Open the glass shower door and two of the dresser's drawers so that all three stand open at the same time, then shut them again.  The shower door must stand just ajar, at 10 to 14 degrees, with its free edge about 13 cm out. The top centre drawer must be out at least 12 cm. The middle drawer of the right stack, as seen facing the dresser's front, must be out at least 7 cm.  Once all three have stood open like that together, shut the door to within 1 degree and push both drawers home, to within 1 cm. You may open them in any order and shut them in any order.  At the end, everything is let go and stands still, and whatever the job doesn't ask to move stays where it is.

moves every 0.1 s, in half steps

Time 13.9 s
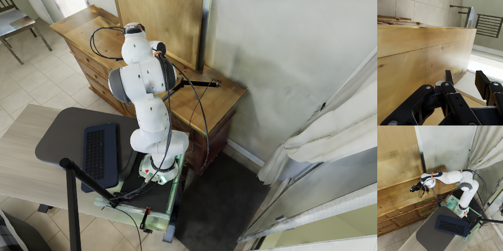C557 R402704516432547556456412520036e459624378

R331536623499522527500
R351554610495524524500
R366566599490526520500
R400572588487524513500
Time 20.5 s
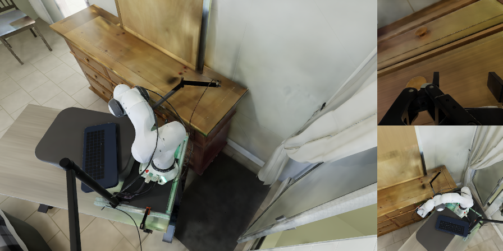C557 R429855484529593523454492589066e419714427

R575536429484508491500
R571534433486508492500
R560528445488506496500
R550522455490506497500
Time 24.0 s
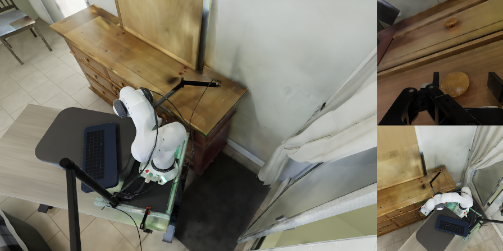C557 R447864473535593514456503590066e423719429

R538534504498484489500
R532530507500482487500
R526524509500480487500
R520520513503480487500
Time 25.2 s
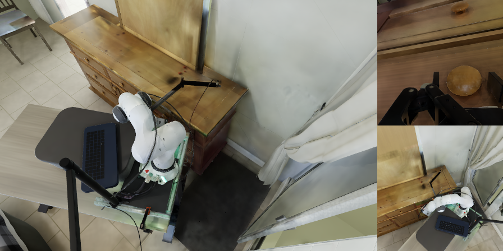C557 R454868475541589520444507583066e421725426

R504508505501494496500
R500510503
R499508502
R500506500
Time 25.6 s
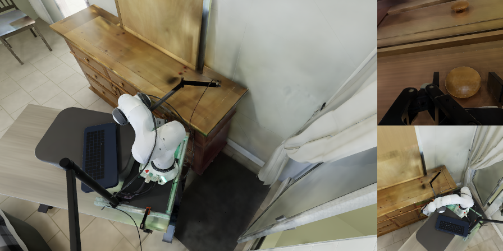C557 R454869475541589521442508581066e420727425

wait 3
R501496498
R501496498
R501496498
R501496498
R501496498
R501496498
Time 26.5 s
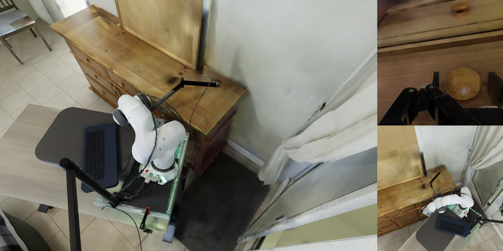C557 R454869475542588521442508581066e420727424

R501496498498502499460
R501496498498502499460
R501496498500502500460
R498498499500502500460
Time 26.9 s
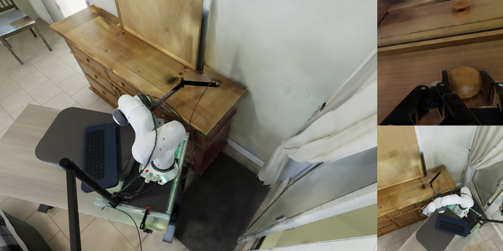C557 R455869475542588521442508581045e420727424

R498498499500500500460
R498498499500500500460
R498498499500500500460
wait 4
R495500496497500500490
R493500492
R488500489493498502490
R483500482490498503490
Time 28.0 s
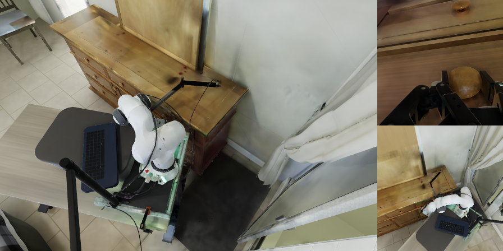C557 R454869475542588521442509581045e421727425

R480502477486496505490
R477502475484494505490
R475502473482490507490
R475502473481488505490
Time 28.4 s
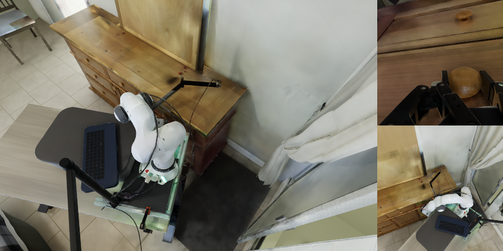C557 R452869472541590516442511581045e423726426

R473502472481484508490
R473502469480482510490
R470502467480480510490
R468502463479478511490e512476514
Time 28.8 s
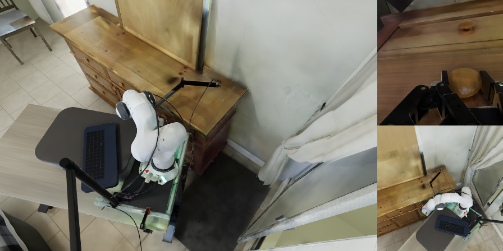C557 R450869469537592511439515578046e426724429

R465502461477478513490
R462502458479478514490
R461502455479480517490
R460502454479482517490
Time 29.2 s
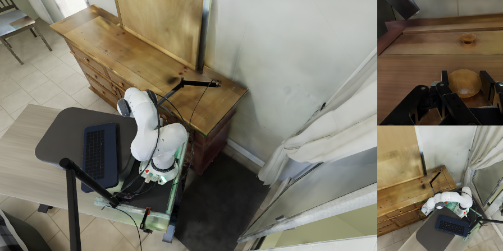C557 R446869465533594506433519572046e428722431

R460502454481486518490
R460502457483488519490
R465502461487492517490
R468502466489494517490
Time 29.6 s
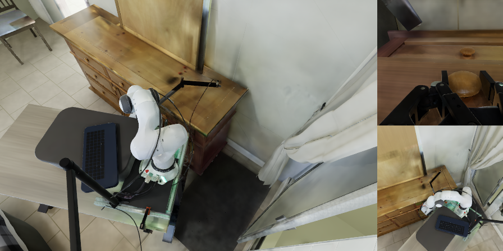C557 R443869462528596501430520569046e431720433

R475502473492494514490
R479502479494494511490
R483502482496496509490e496486502
R484502485496496509490
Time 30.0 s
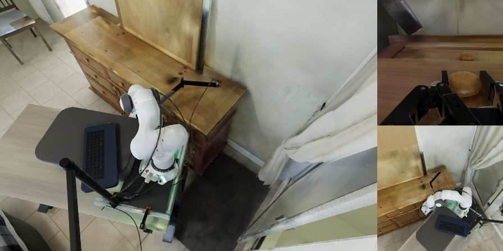C557 R442869460525597498430520568046e432719434

R485502486497496508490
R490502493498496506490
R494502495501496506490
R494502498
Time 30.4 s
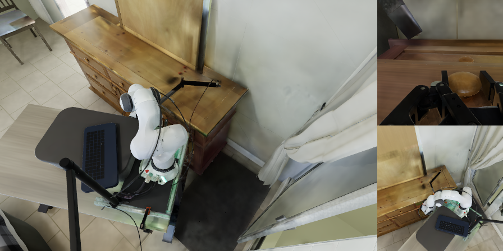C557 R441869458523597497429519568046e432718434

R496502499
R496504499
R496504499
R496504499
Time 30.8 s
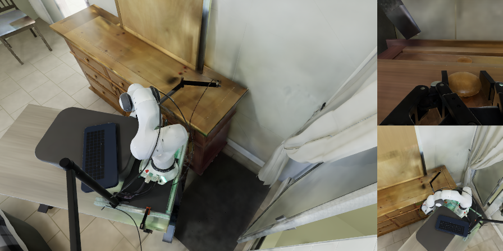C557 R441869458522598498428518567046e432717434

R496504499
R497504500
R497504500
hold
hold
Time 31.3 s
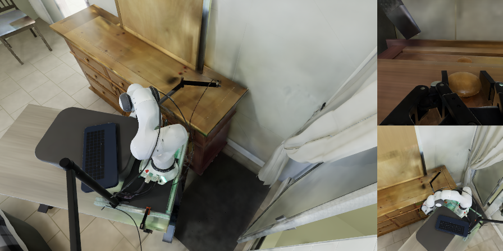C557 R440869458522597498428518567046e432717434

R498500499501502498520
R500496497501504498520
R500486493500510497520
R508476489499514494514
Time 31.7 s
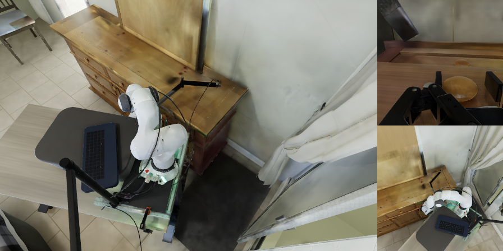C557 R438869457521598498427517567063e431717433

R511464496500520493506
R510454500502522494500
R499454514505520494500
R491456526506518495500
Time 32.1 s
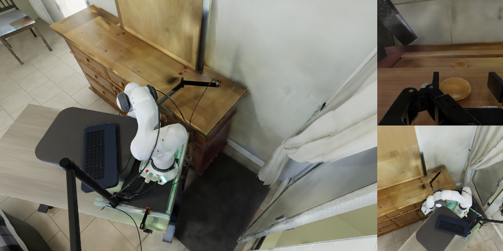C557 R435866458520598498432515572066e429714433

R480462535508512499500
R474468541510510500500
R466476547510508503500
R460482552512506504500
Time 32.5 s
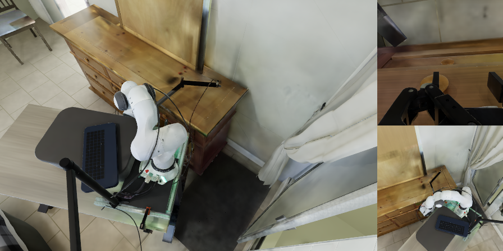C557 R427862463517599503432509573066e426711432

R452484559514504505500
R449486564514504508500
R442486569516502509500
R439486574516502509500
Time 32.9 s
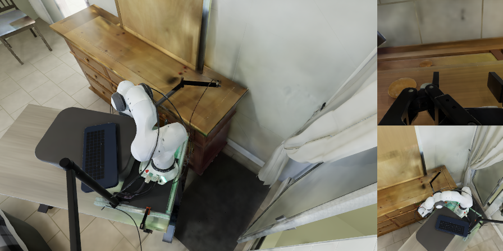C557 R416860470510599510430499572066e423710430

R435484579517502511500
R431484583519500512500
R432484586517500513500
R432484589519498515500
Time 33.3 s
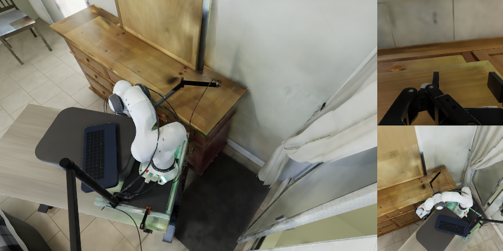C557 R403858479501598518429488569066e421710429

R435484591519498515500
R438486591521498516500
R438484588521496516500
R439482587521496516500
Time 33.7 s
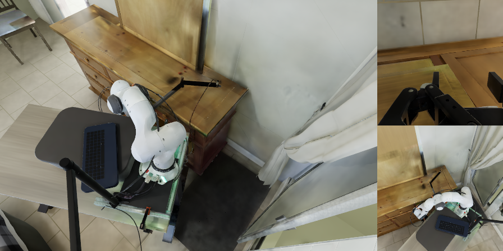C557 R387854491487595528428471563066e419710428

R440476585519496515500
R441472584518496516500
R440466582518496516500
R439462577515496519500
